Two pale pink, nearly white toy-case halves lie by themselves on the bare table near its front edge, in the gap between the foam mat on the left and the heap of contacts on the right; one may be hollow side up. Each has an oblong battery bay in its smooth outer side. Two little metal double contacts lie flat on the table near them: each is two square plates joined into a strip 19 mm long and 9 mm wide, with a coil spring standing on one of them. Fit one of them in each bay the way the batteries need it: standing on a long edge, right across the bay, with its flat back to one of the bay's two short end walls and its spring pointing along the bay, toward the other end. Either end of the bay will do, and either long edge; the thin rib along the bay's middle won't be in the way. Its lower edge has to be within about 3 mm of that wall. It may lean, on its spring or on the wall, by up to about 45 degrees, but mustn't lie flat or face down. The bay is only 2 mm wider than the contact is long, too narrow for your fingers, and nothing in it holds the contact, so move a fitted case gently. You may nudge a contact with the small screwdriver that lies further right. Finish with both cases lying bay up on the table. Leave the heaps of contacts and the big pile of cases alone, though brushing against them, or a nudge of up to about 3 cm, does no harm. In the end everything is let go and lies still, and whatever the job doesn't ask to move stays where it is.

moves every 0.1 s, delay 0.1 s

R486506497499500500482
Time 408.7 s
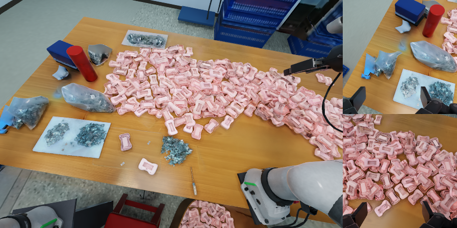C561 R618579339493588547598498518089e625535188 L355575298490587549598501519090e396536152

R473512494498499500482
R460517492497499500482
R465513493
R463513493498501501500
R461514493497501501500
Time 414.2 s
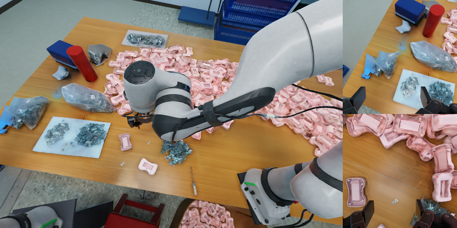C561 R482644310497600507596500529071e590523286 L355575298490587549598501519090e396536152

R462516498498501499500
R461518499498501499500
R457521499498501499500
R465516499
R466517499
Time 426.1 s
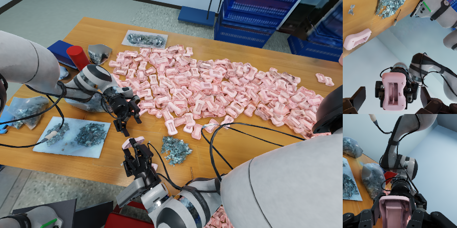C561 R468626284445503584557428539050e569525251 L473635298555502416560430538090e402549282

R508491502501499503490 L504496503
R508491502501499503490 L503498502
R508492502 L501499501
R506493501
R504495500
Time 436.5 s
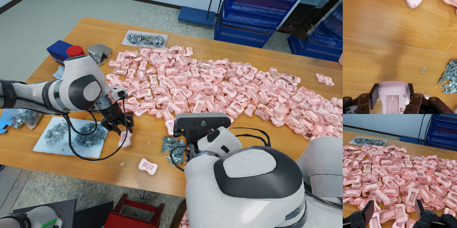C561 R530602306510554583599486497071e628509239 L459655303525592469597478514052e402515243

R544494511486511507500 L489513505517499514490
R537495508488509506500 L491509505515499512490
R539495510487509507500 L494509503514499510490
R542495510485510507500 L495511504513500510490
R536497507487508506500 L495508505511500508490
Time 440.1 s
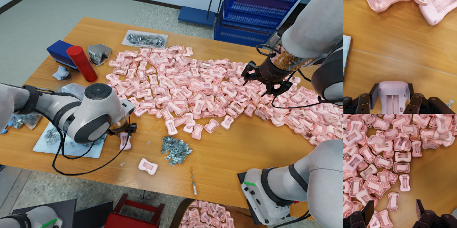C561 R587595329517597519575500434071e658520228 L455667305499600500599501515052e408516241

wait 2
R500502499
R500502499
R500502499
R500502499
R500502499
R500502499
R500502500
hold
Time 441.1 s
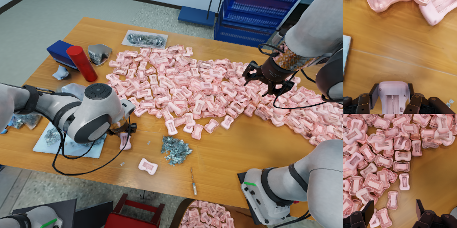C561 R588594329517597519576500435071e658520228 L455667305499600500599501515052e408516241

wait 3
L500501500
L500502500
L500505500
L500508500
L501508500
L501508501
L502508502
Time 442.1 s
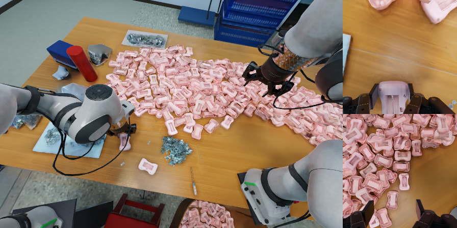C561 R588595329517597519576500435071e658520228 L455668305498600498599502515052e408516242

L503507502
L503506503
L503505503
L503504503
L503503502
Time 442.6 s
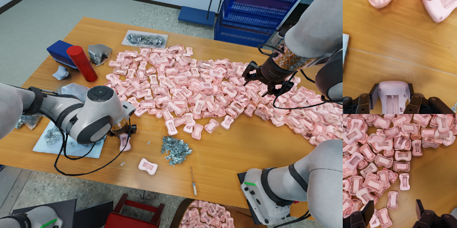C561 R588595329516597519576500435071e658520228 L455670305498600498599502515052e409517243

L503502502
L503502502
L503502502
L503502501
L502502500
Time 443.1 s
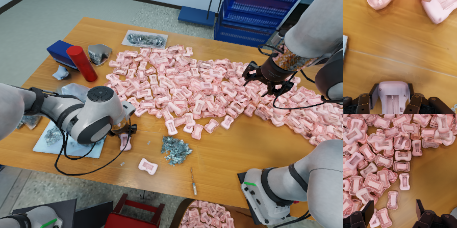C561 R588595329516597519576500435071e658520228 L455670306499600499599501515052e410517243

hold
hold
hold
hold
L500499499500500500521
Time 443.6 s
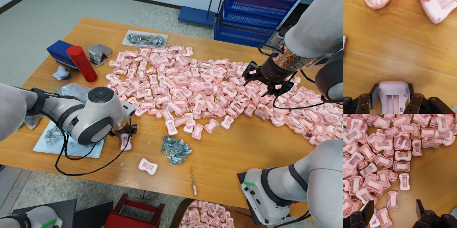C561 R588595329516597519576500435071e658520228 L455671306499600500599501515052e410518244

L500499499500500500521
L500499499500500500521
L500499499500500500515
hold
hold
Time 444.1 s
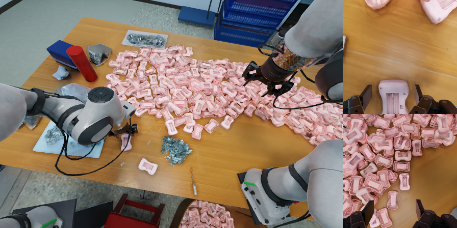C561 R588595329516597519576500435071e658520228 L455671306499600500599501515072e410517243

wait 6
L500491499
L500483499
L500473499
L499465498
L499470498
L498478498
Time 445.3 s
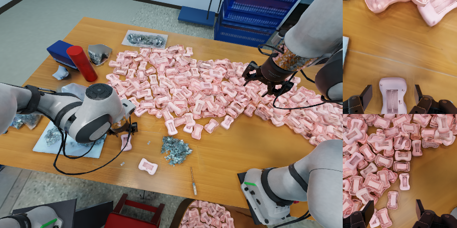C561 R588595329516597519576500435071e658520228 L456666306500600500599500515072e408516241

L497488497
L496494496
L495497496
L496497497
L497497498
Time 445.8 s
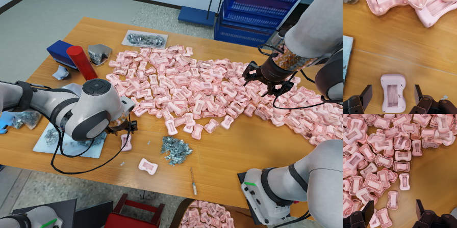C561 R588595329516597519576500435071e658520228 L456663306500600499599500515072e406514239

L497497499
L497497499
L497498499
L498499500
hold
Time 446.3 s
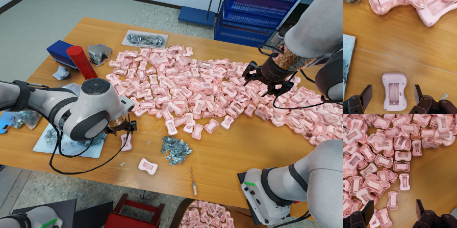C561 R588595329516597519576500435071e658520228 L456662305499600499599501515072e405514238

hold
hold
hold
hold
L507494499500492500460
L513487497500485500460
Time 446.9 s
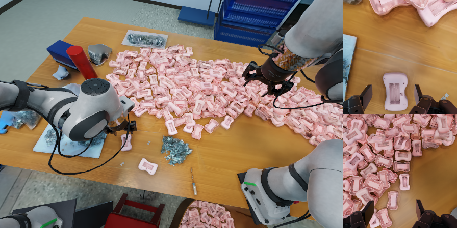C561 R588595329516597519576500435071e658520228 L455661305499600499599501517071e405514237

L523484496500479500460
L530484496500477500474
L535488497500477500488
L536493497500476500500
L537499497500476500500
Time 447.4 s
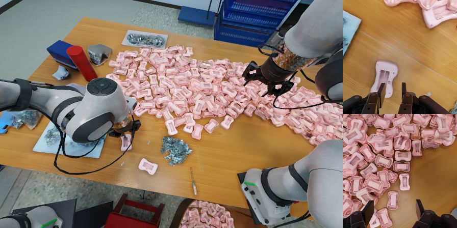C561 R588595329516597519576500435071e658520228 L464656302499600500589501545030e405513235

L538503498500476500500
L539509499499476500500
L539514500499476501500
L530515502499484501500
L529519503499485501500
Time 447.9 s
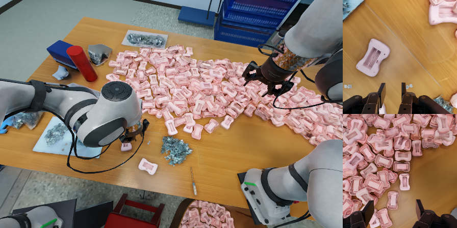C561 R588595329516597519576500435071e658520228 L474655298500600501573499568030e408514234

L526520504499486501500
L526520504499486500500
L522518505499490500500
L519519506499491500500
L516519507499492499500
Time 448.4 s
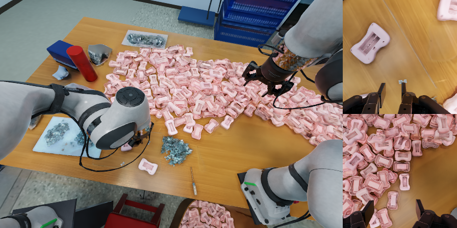C561 R588595329516597519576500435071e658520228 L480659297499600500560501580030e413516236

L515519507499492499500
L516520506500492499500
L516520506500492499500
L517520505500492499500
L515518506500494499500
